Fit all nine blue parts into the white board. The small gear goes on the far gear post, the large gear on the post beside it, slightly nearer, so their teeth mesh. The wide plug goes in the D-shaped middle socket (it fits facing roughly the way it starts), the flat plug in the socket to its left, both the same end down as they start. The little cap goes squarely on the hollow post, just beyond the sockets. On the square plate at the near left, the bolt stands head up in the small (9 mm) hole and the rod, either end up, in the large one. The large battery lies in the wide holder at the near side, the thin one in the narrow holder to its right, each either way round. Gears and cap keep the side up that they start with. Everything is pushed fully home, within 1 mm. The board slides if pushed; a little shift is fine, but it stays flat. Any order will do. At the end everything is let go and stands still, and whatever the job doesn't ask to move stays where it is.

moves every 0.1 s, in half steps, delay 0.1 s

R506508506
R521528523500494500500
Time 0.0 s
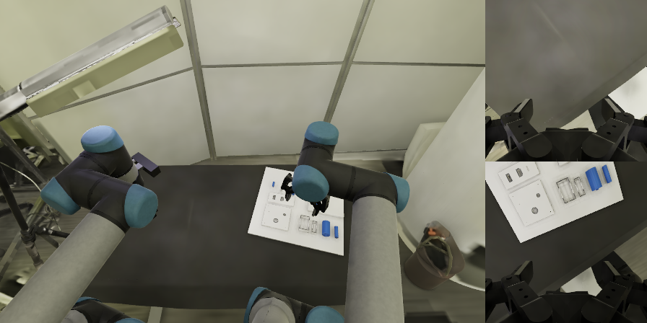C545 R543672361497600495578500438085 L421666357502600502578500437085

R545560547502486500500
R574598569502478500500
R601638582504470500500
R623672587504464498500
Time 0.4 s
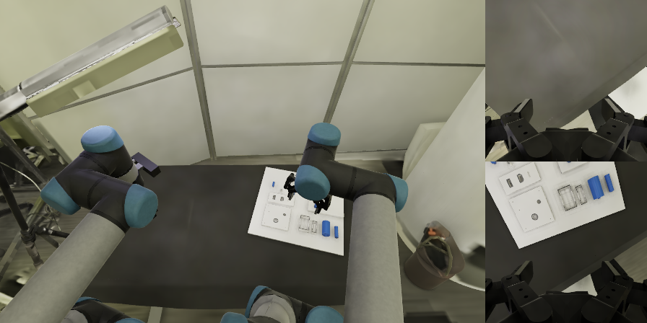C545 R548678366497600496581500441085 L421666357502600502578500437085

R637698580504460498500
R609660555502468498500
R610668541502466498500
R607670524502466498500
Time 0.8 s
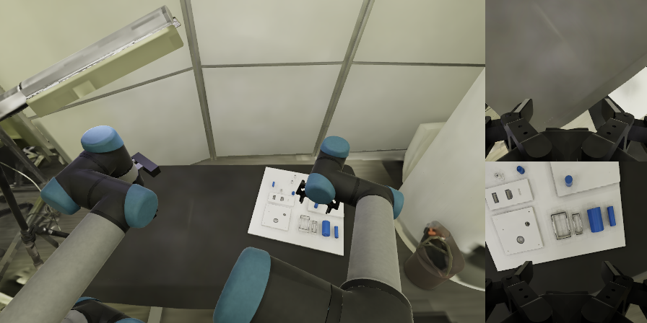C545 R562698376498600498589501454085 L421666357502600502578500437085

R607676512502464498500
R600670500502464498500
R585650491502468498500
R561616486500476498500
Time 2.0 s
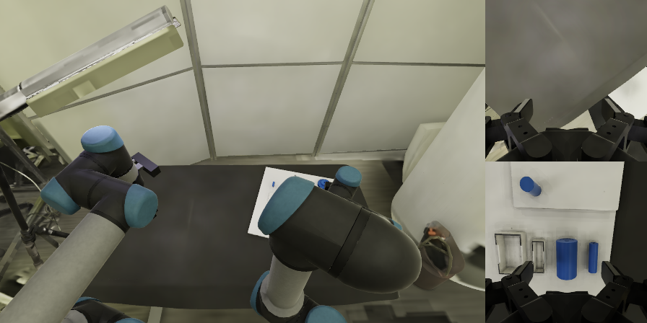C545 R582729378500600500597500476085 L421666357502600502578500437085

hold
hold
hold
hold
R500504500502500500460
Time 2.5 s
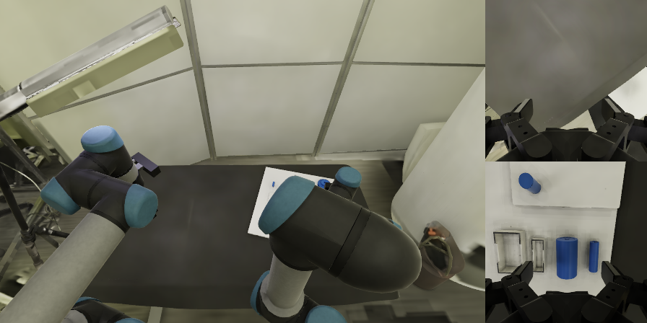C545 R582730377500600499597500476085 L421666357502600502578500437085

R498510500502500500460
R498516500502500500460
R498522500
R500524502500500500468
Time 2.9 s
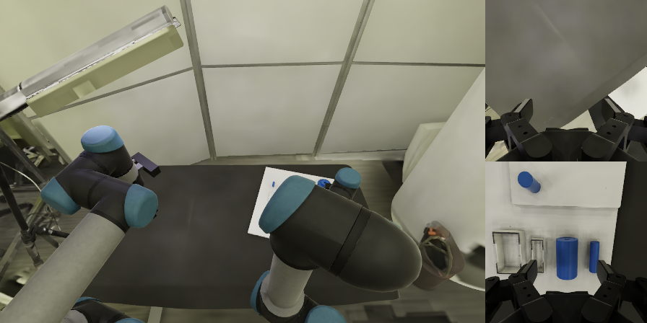C545 R582731377500600500597500476067 L421666357502600502578500437085

R500526502500500500484
R500520502
R500518502
R500516502
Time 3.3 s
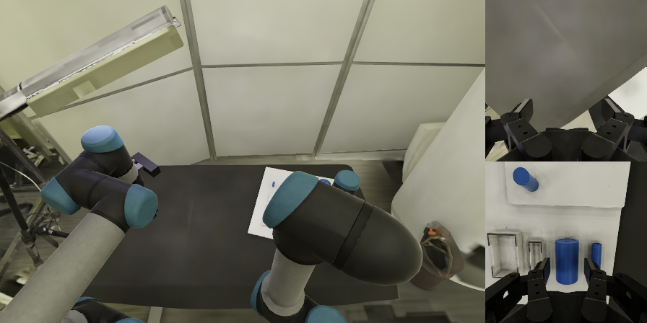C545 R582734377500600500597500476043 L421666357502600502578500437085

R500514502
R500512500
R500510500
R500508500
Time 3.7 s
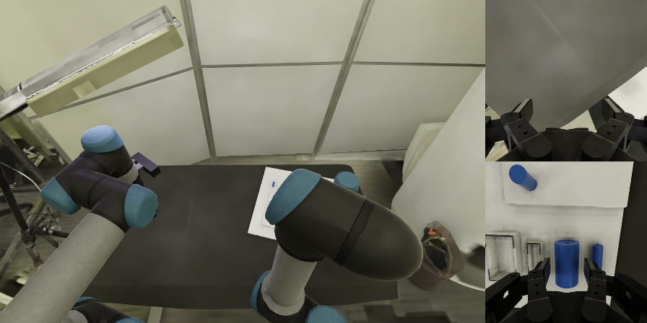C545 R582735377500600500597500476043 L421666357502600502578500437085

R500506502
R500504502
hold
hold
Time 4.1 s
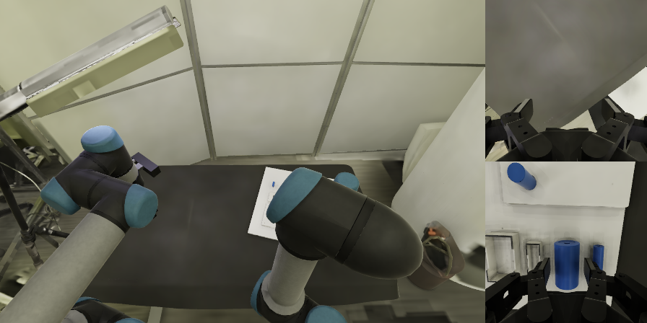C545 R582736377500600500597500476043 L421666357502600502578500437085

R500502500500500500460
R500502500500500500460
R498500500500500500460
R498500500
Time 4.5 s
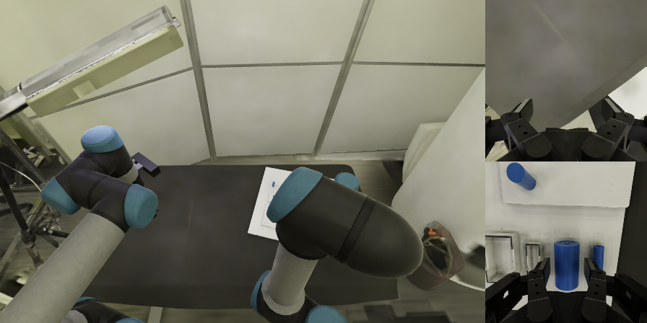C545 R582736377500600500597500476038 L421666357502600502578500437085

R500500500500500500467
R498496500500500500470
R498496500500500500470
R500496500500500500470
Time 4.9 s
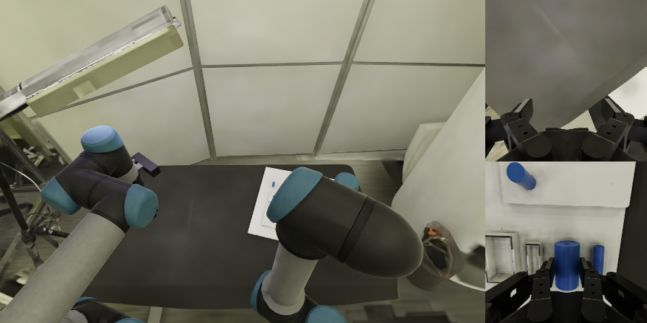C545 R582736377500600500597500476030 L421666357502600502578500437085

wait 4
R500494500
R500490500
R500482502
R500476502
R496474504
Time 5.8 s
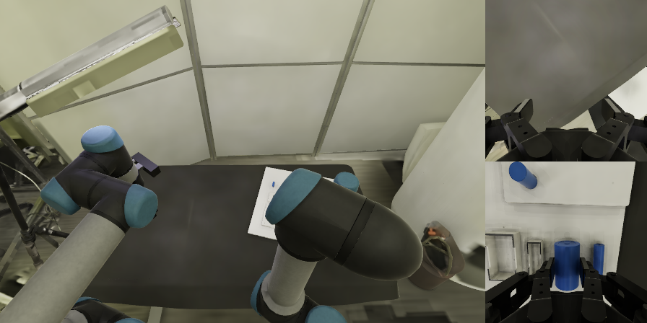C545 R581735377500600499597500476030 L421666357502600502578500437085

R492474506
R492480506
R494486506
R498492504
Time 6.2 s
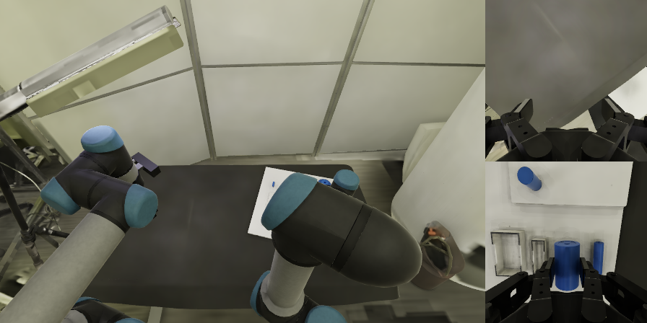C545 R581733377500600499597500476030 L421666357502600502578500437085

R500496504
hold
hold
hold
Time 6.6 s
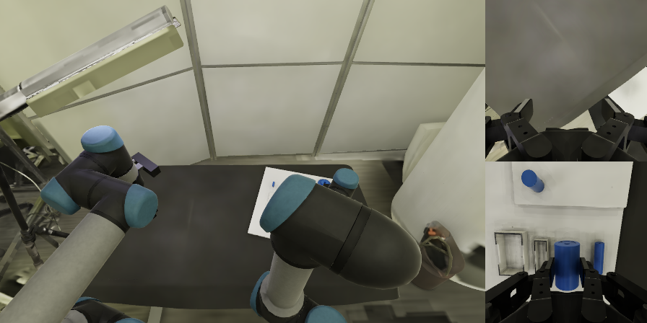C545 R580732378500600499597500476030 L421666357502600502578500437085

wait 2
R477498509
R424490530500504500490
R369482544500508500490
R353478545500508500490
R380482535500506500490
R419488521
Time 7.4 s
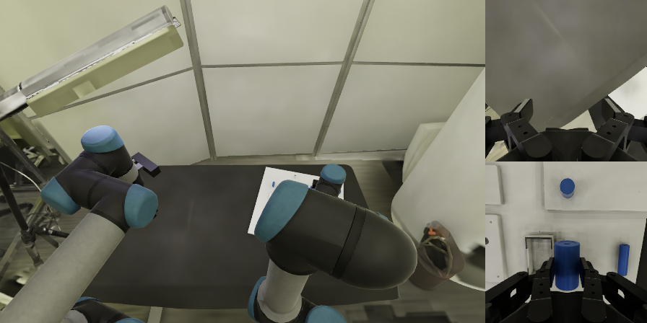C545 R569730382500600500597500474030 L421666357502600502578500437085

R455492511
R478496505
R490498501
R496498500
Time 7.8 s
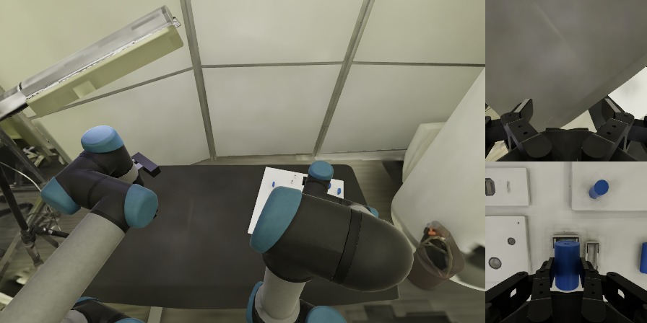C545 R561729384500600500596500473030 L421666357502600502578500437085

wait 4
R500502500
R500506500
R500510500
R500514500
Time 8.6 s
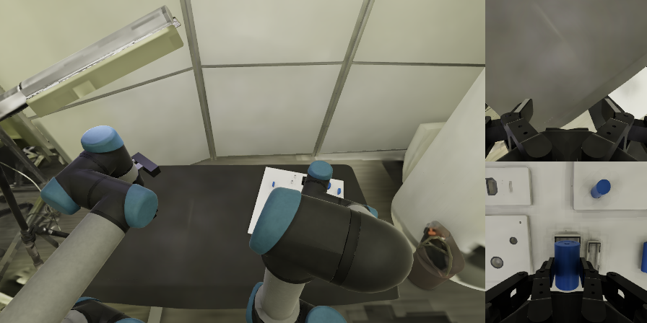C545 R561729384500600500596500473030 L421666357502600502578500437085

R500516498
R500518498
R500516496
R500514496
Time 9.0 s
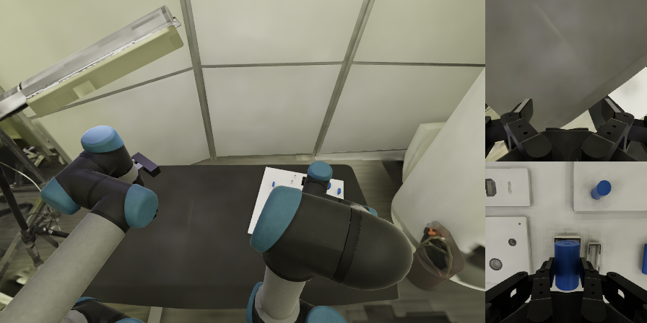C545 R561730385500600500596500473030 L421666357502600502578500437085

R500512496
R498512496
R498510496
R498510496
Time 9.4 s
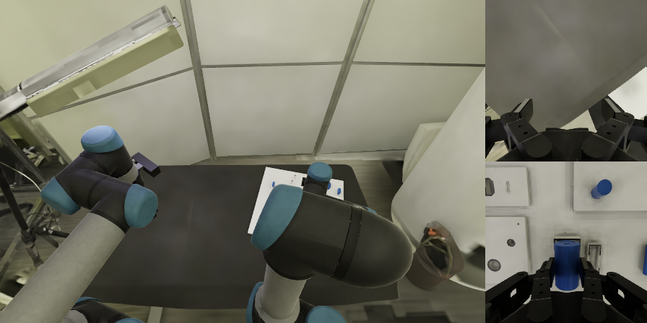C545 R561731385500600500596500473030 L421666357502600502578500437085

R498508498
R498506498
R500506498
R500506498
R500506498
R500506498
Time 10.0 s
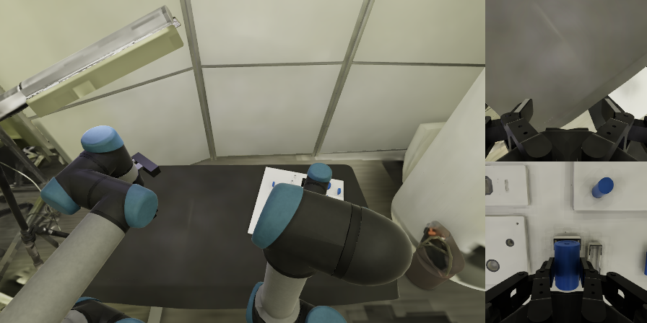C545 R561731384500600500596500473030 L421666357502600502578500437085

R500506500
R500506500
R500506500
R500506500
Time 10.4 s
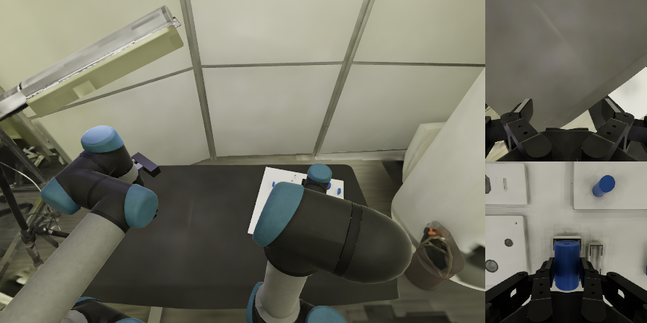C545 R561732384500600500596500473030 L421666357502600502578500437085

R500504500
R500504502
R500506502
R500504502
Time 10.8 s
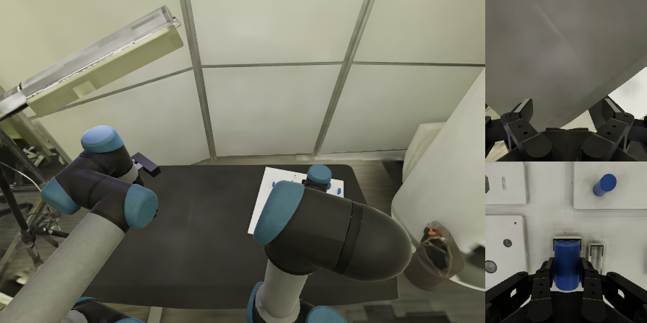C545 R561733384500600500596500473030 L421666357502600502578500437085

R500504500
R500504500
R500504500
R500504500
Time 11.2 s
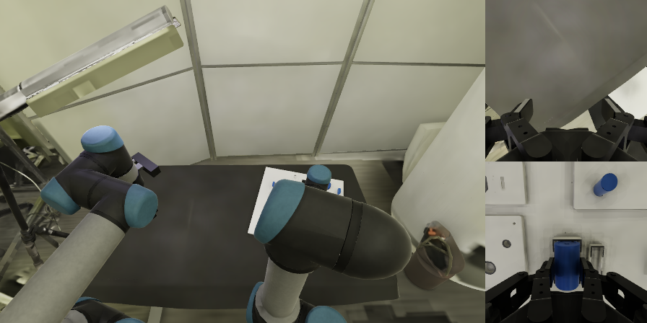C545 R561734384500600500596500473030 L421666357502600502578500437085

R500506502
R500504502
R500504502
R500506500
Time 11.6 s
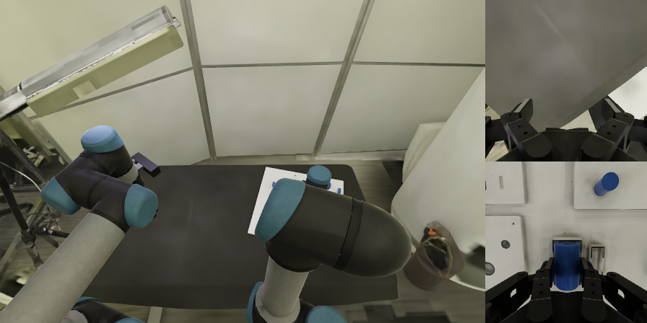C545 R561735384500600500596500473030 L421666357502600502578500437085

R500504500
hold
hold
hold
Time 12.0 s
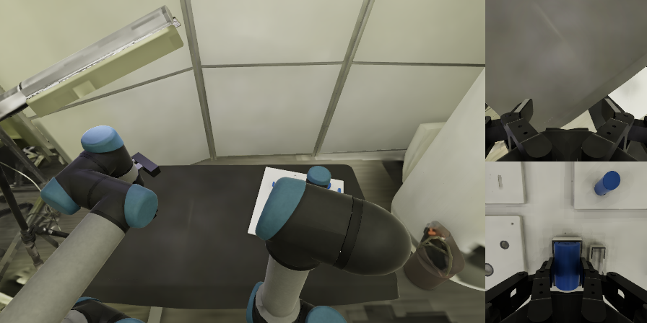C545 R561735384500600500596500473030 L421666357502600502578500437085

hold
hold
R500498502500500500514
R500500502500500500509
R500500500500500500509
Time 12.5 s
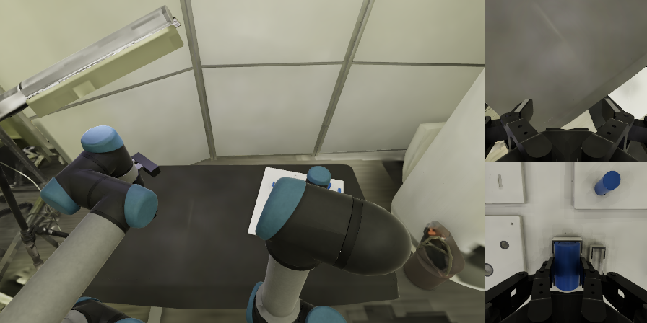C545 R561735384500600500596500473030 L421666357502600502578500437085

R500500500500500500509
R500498500500500500509
hold
hold
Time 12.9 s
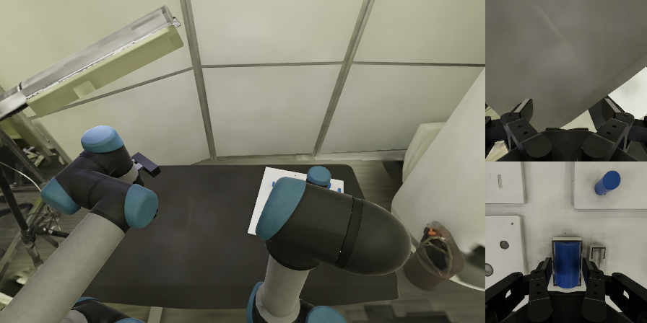C545 R561735384500600500596500473039 L421666357502600502578500437085

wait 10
R500498500
R500494500
R500486500
R500478500
R504470500500500500487
R508462498500500500487
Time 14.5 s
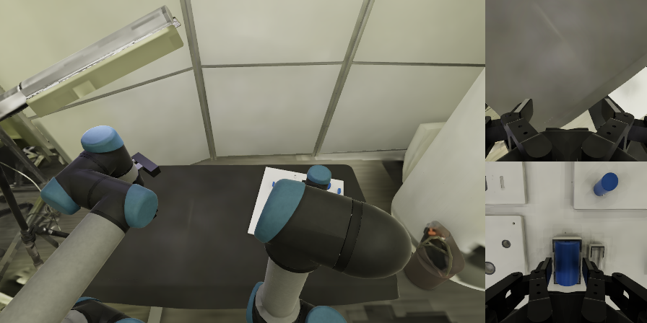C545 R561734384500600500596500473039 L421666357502600502578500437085

R510458497500500500487
R510466497
R508476496500500500495
R504486498
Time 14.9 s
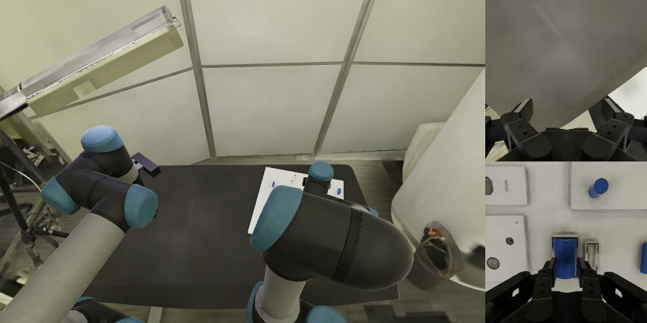C545 R562729384500600500596500473026 L421666357502600502578500437085

R502492500
R502496500
hold
hold
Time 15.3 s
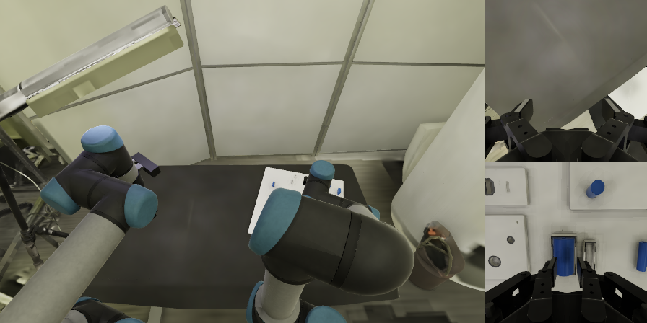C545 R562728384500600500596500473026 L421666357502600502578500437085

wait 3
R518506497
R565516488500498500500
R622528471500496500500
R669538450500492500500
R686544435500492500500
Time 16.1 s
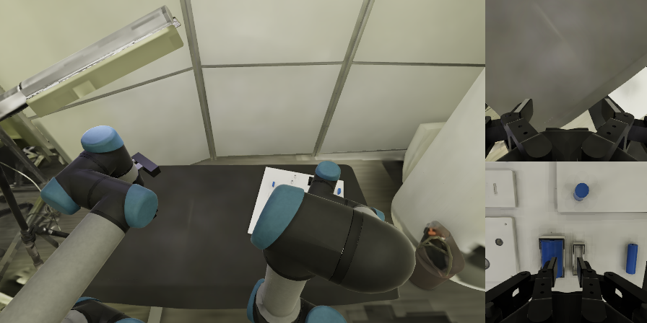C545 R569729383500600500596500474026 L421666357502600502578500437085

R662540434500492500500
R615530447
R568520464
R533514478
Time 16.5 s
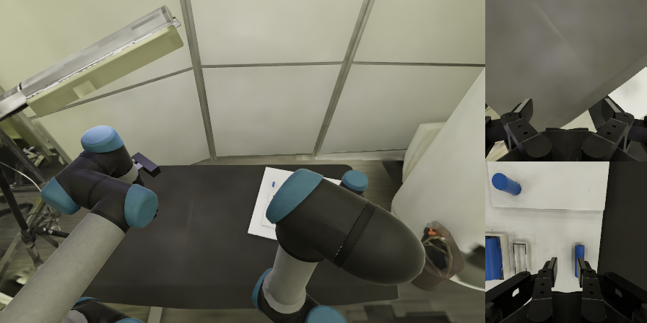C545 R589733376501600500597499477026 L421666357502600502578500437085

R515510489
R504508494
R500506496
R498506496
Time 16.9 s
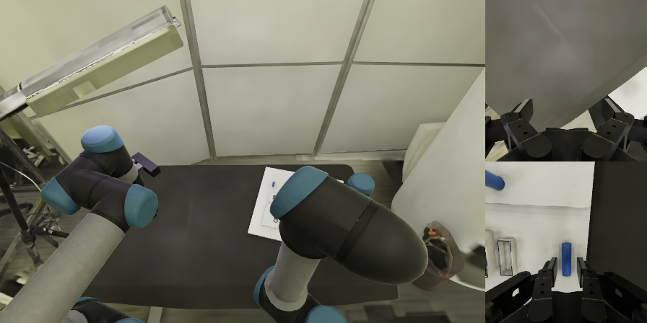C545 R592733374501600500597499477026 L421666357502600502578500437085

R496504498
R496502498
hold
hold
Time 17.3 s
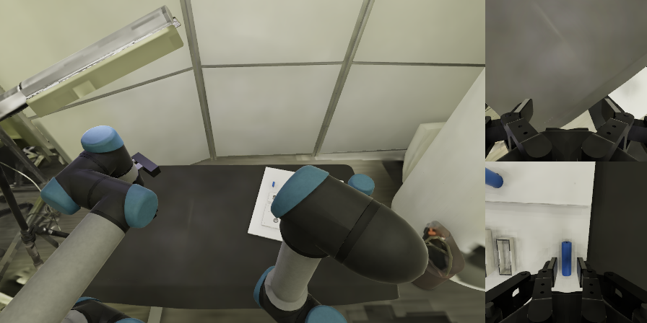C545 R592734374500600500597500477026 L421666357502600502578500437085

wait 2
R500504502
R500510502
R500510502
R500512502
R500512502
R500512500
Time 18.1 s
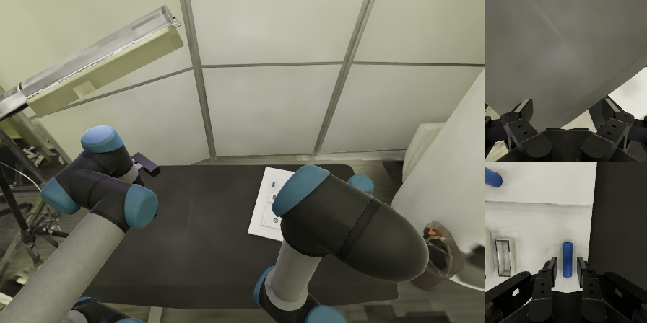C545 R592735374500600500597500477026 L421666357502600502578500437085

R500514500
R502512500
R502512500
R502512500
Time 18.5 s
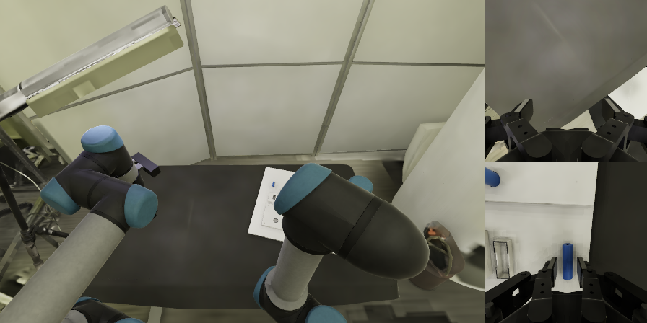C545 R592736374500600500597500477026 L421666357502600502578500437085

R500510500
R500508500
R500506500
R500506500
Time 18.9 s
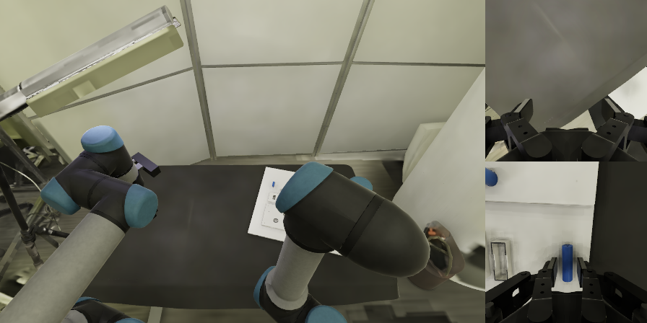C545 R592738374500600500597500477026 L421666357502600502578500437085

R500504500
hold
R500502500500500500474
R500502500500500500474
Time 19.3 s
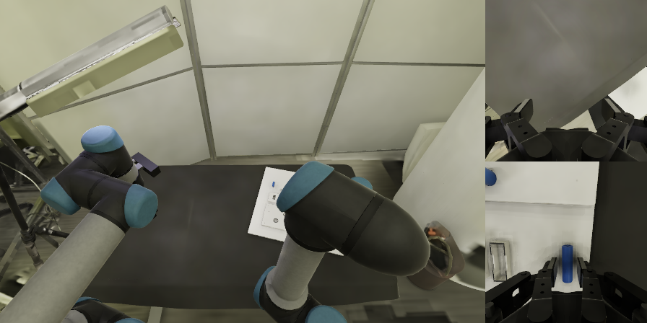C545 R592738374500600500597500477026 L421666357502600502578500437085

R500500500500500500474
hold
R500500500500500500485
R500500500500500500487
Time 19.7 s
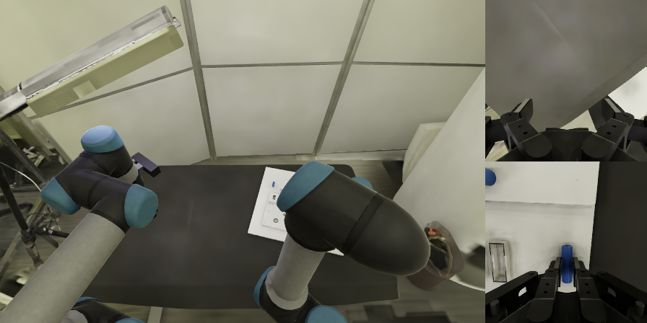C545 R592738374500600500597500477013 L421666357502600502578500437085

R500500500500500500487
R500500500500500500487
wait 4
R500496500
R500494500
R498486500
R494478502
R496478502
R498482504
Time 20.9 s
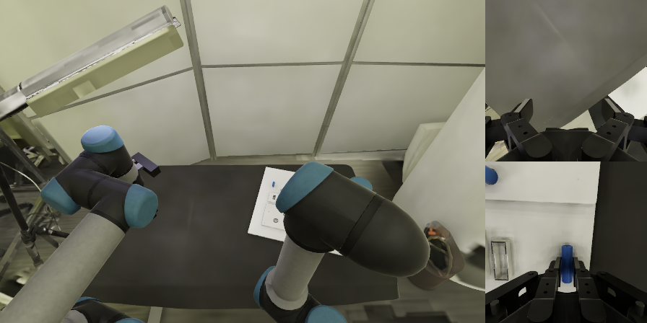C545 R591738374500600500597500477013 L421666357502600502578500437085

R500486504
R502490504
R502492504
R502494504
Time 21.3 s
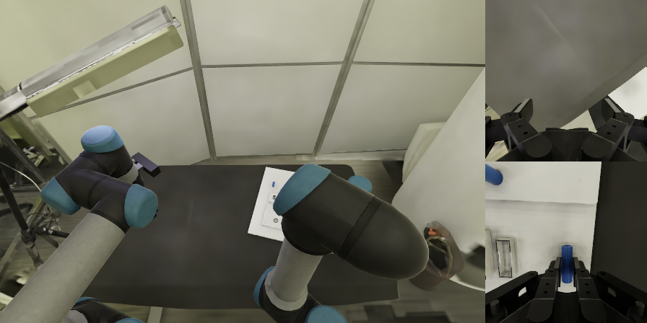C545 R591736374500600500597500477013 L421666357502600502578500437085

R502494502
R502496502
hold
hold
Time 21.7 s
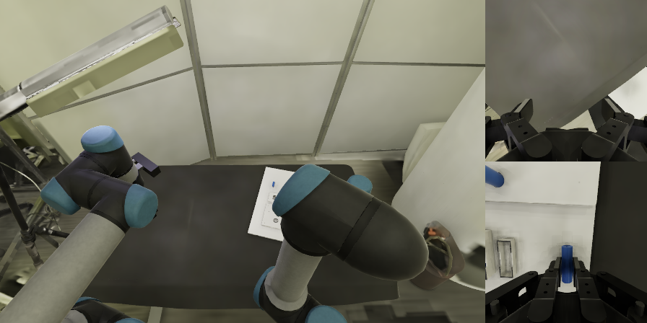C545 R591736374500600500597500477013 L421666357502600502578500437085

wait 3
R475498509
R418490527498506500490
R363482540498508500490
R347480541500510500490
R376484531500508500490
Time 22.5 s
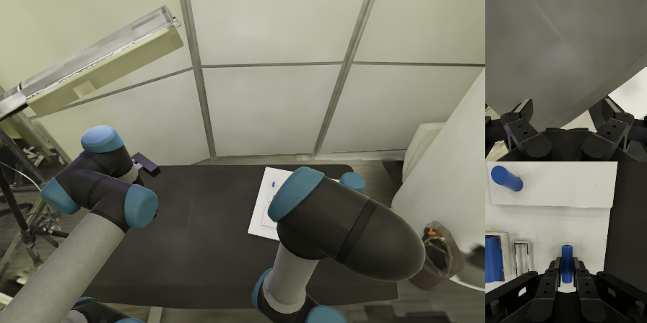C545 R583735377500600500597500476013 L421666357502600502578500437085

R417490519
R455494509
R478498503
R490498501
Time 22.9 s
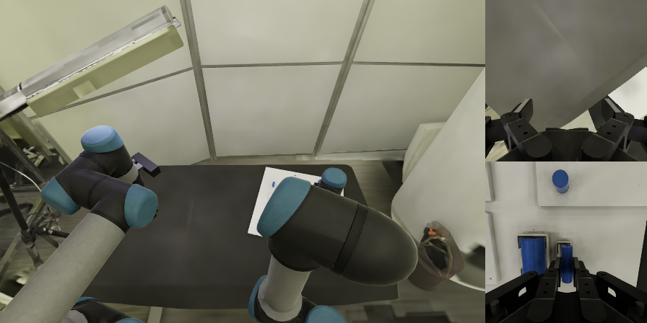C545 R571733380500600500596500473013 L421666357502600502578500437085

R496498500
hold
hold
hold
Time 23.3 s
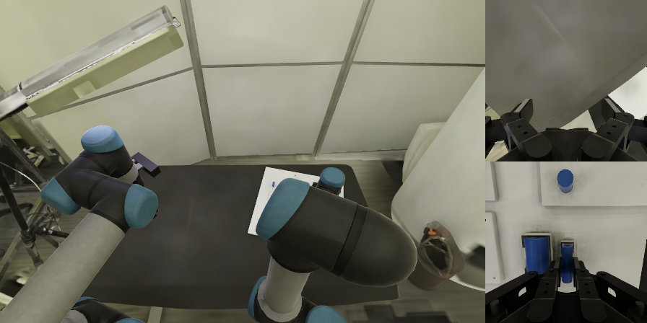C545 R570733380500600500596500473013 L421666357502600502578500437085

hold
R500504500
R500506498
R500508498
R500510498
R500512498
R500512498
R500512498
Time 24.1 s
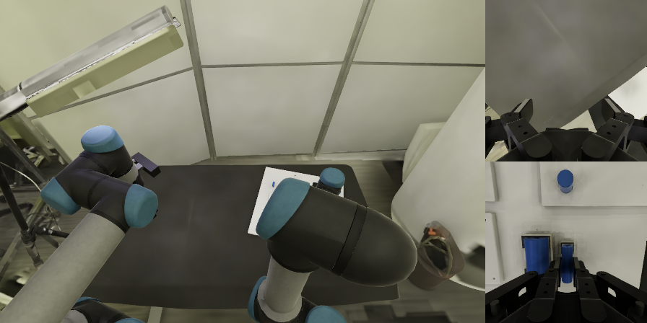C545 R571733380500600500596500473013 L421666357502600502578500437085

R500512498
R500510496
R498510496
R498508496
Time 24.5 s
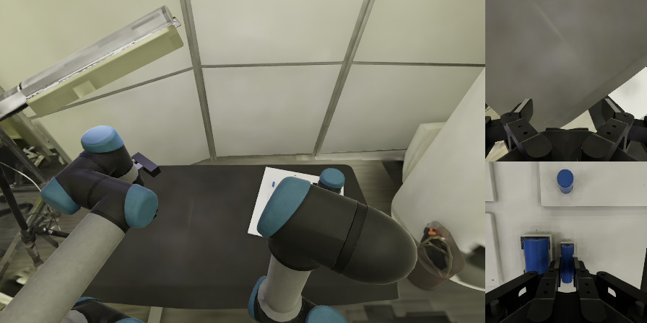C545 R571734380501600500596500473013 L421666357502600502578500437085

R498508496
R500508498
R500506498
R500506500
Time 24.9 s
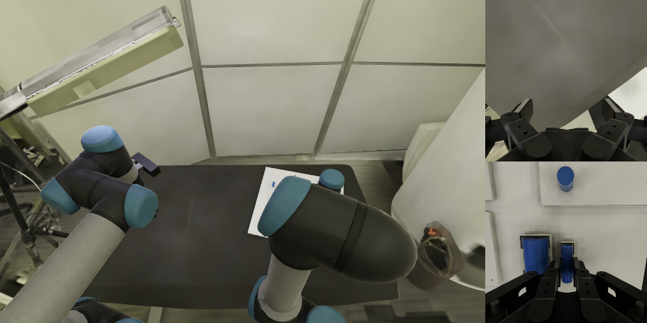C545 R570735380500600500596500473013 L421666357502600502578500437085

hold
hold
R500502500
R500502500
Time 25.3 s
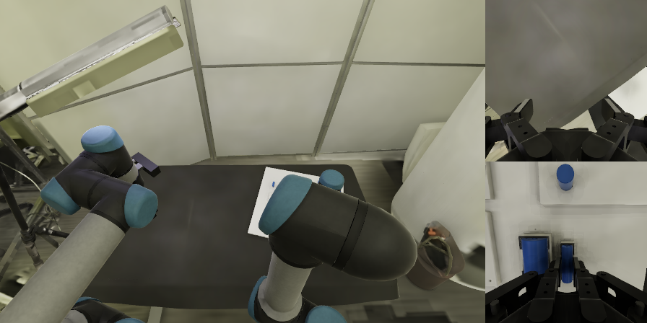C545 R570735380500600500596500473013 L421666357502600502578500437085

R500504500
hold
hold
hold
hold
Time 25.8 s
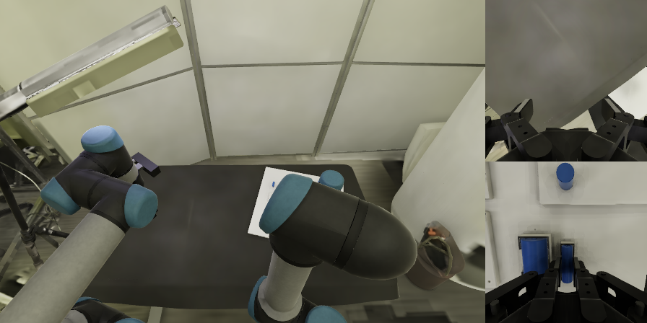C545 R570736380500600500596500473013 L421666357502600502578500437085

hold
R502500500500500500514
R502500500500500500509
R500500500500500500509
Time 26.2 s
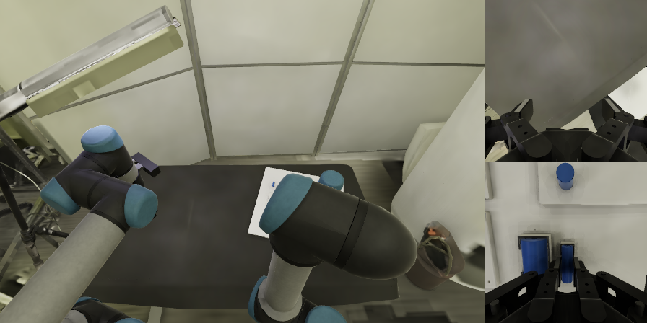C545 R570736380500600500596500473013 L421666357502600502578500437085

R500500502500500500509
R500498502500500500506
hold
hold
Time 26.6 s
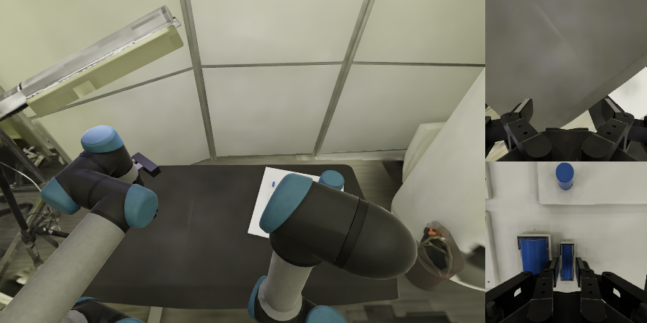C545 R570736380500600500596500473023 L421666357502600502578500437085

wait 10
R500498500
R500494500
R500486500
R500476500
R502468506500500500505
R503462512500500500505
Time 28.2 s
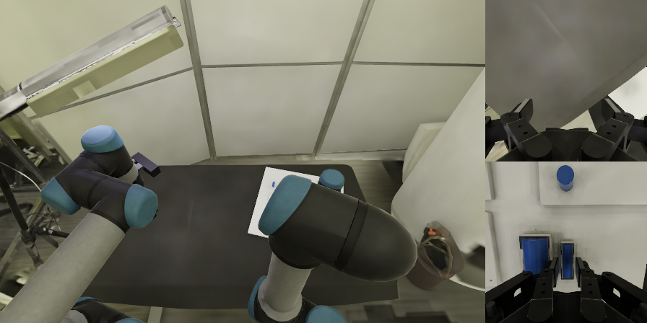C545 R570735380500600500596500473023 L421666357502600502578500437085

R503468512500500500505
R503476510500500500505
R502484508
R502492504
